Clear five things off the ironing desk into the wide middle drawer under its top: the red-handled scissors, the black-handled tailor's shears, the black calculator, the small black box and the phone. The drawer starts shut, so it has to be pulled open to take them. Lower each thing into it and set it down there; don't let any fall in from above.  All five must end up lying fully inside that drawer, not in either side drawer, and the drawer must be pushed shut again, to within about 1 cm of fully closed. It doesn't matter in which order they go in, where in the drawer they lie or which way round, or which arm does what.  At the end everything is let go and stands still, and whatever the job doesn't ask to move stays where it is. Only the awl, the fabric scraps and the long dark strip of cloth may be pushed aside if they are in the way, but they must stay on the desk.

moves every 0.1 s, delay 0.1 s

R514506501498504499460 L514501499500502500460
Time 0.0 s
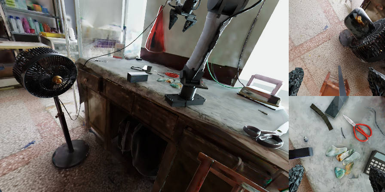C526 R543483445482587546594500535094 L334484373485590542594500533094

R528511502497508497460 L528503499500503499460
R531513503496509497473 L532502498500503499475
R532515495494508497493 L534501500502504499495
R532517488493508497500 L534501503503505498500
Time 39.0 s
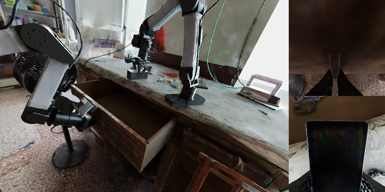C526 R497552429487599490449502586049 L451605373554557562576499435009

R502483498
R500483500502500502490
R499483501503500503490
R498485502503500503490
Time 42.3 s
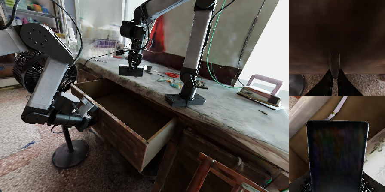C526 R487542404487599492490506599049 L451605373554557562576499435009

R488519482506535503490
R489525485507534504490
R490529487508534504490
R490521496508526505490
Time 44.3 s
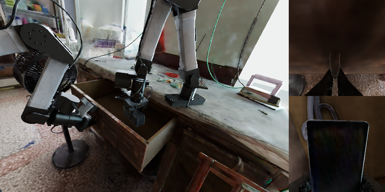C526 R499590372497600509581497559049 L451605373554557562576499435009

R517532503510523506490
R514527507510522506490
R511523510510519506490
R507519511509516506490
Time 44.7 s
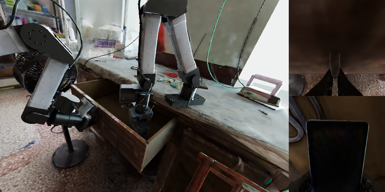C526 R506600369500599512590494543049 L451605373554557562576499435009

R506516513508513505490
R506513513508511504490
R505509512508508503490
R504507512507505503490
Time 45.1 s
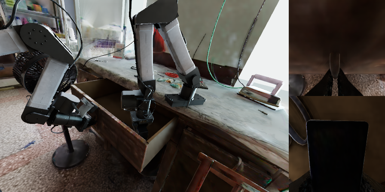C526 R508606369501599514595495531049 L451605373554557562576499435009

R503507512507503503490
R502507511507502503490
R503508512507502502490
R503508512507502502490
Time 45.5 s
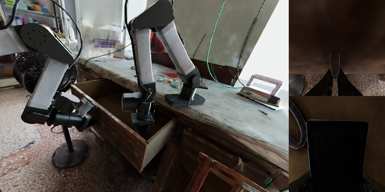C526 R509609369501599514596495528049 L451605373554557562576499435009

R502505511507502502490
R502502511507501502490
R501500511507501502490
R502500511507500502490
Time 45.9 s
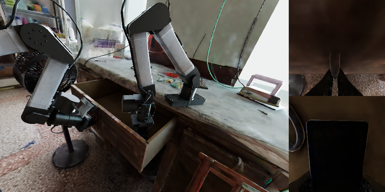C526 R509611369501599514596496527049 L451605373554557562576499435009

R503500511508500501490
R504499512508500501490
R504499511507500501490
R503499508505500501490
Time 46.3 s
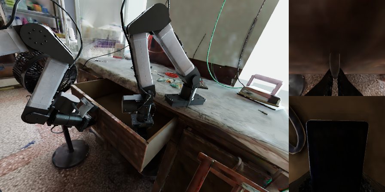C526 R509611370500599516596496526049 L451605373554557562576499435009

R502499506503500500490
R504499504
R504500502
R504500501
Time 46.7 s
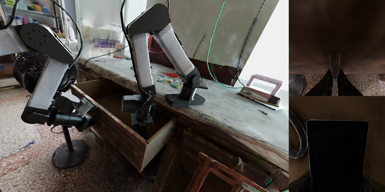C526 R508611372498598520597497526049 L451605373554557562576499435009

R503500500
R502500500
hold
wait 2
R501500500500500500527
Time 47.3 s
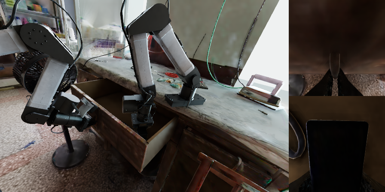C526 R509611372498598520597496526049 L451605373554557562576499435009

R501500500500500500527
R501500500500500500523
hold
hold
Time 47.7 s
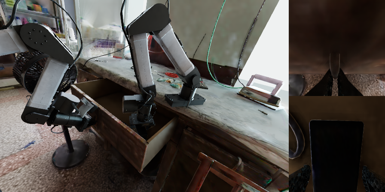C526 R509611372499598520597496526074 L451605373554557562576499435009

hold
R500483496500496499500
R500465492501492498500
R497443489502488496500
R491430488502486496500
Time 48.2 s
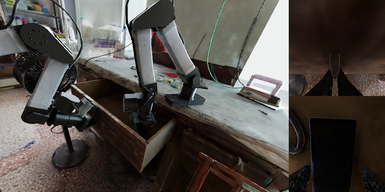C526 R510605371499598520596495529074 L451605373554557562576499435009

R492428500502496493500
R492430512502506492500
R496430522502513490460
R502428529501516489460
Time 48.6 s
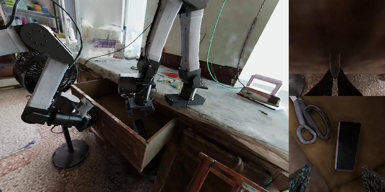C526 R502584369496598519595498531065 L451605373554557562576499435009

R509428533500515488460
R513428535499514489464
R522434540497512487474
R529439544496510486500
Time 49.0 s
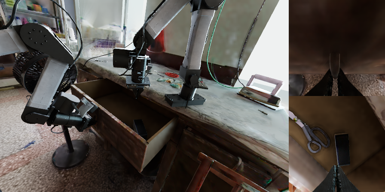C526 R499563379505598520599493512002 L451605373554557562576499435009

R534452542494506486500
R535462535493503488500
R532468530493501489500
R522474519493499493500
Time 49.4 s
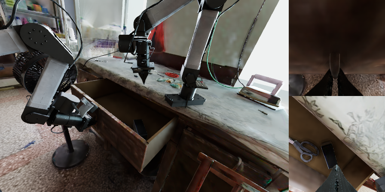C526 R508551394519597515598481499000 L451605373554557562576499435009

R519476521493500496500
R522477524492501496500
R526476530492504496500
R519479522493502498500
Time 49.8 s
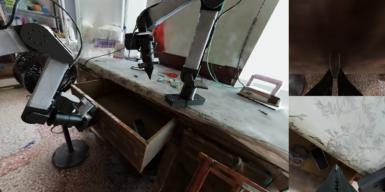C526 R515547403527596508596473494000 L451605373554557562576499435009

R521483520492501498500
R525485522491502498500
R529486527490504498500
R522488521492503498500
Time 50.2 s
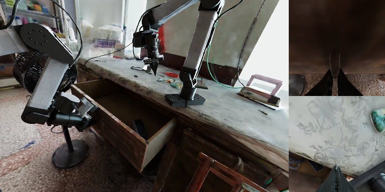C526 R523543412530595500595470489000 L451605373554557562576499435009

R523490519491502499500
R525491520491502500500
R531490526491505501500
R525491520492503501500
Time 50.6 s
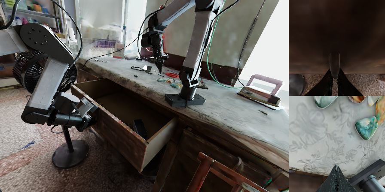C526 R531542419531595491593468483000 L451605373554557562576499435009

R524491519493502503500
R527491520494502504500
R532490524494504505500
R525491519495503504500
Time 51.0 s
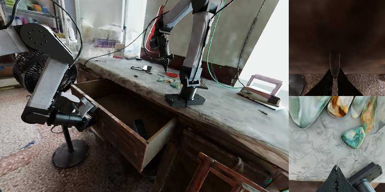C526 R541542427529594483592468477000 L451605373554557562576499435009

R524491518496501505500
R526491519497501507500
R532490523498502508500
R527491518498502507500
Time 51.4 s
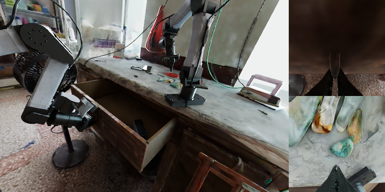C526 R550541433524595479591470472000 L451605373554557562576499435009

R524491517499500508500
R525491518500500509500
R530491522502501510500
R525492518502502509500
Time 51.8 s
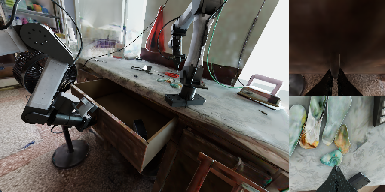C526 R561540439519596478591474467000 L451605373554557562576499435009

R524492517503500509500
R525492520505499510500
R531492524507499511500
R526493521507499509500
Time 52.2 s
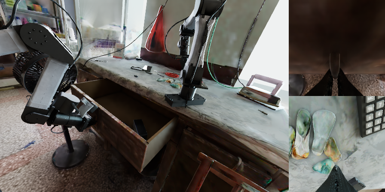C526 R571539444513597479591480463000 L451605373554557562576499435009

R526493522508497509500
R527493525511496509500
R531492529513497509500
R529493526512498507500
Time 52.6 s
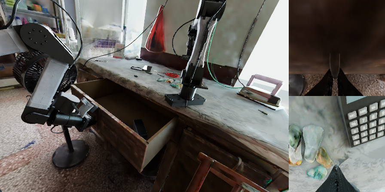C526 R581538447507598482591486461000 L451605373554557562576499435009

R524496526512496506500
R518499526511495505500
R516500525511495505500
R516499524511496504500
